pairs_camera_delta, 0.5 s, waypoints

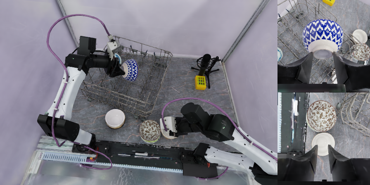R 149 167 743, -65 23 72, -5 -96 27, 26. L -85 -117 772, 83 -4 56, 40 75 -53, 49. Camera 940, 1 -51 -86

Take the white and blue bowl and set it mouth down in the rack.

R: position x=+48 y=+69 z=+77 rotation rx=+7.5 ry=+29.0 rz=-24.4 grip=-1 | L: position x=+20 y=-113 z=+97 rotation rx=+2.8 ry=-5.3 rz=-1.6 grip=-42
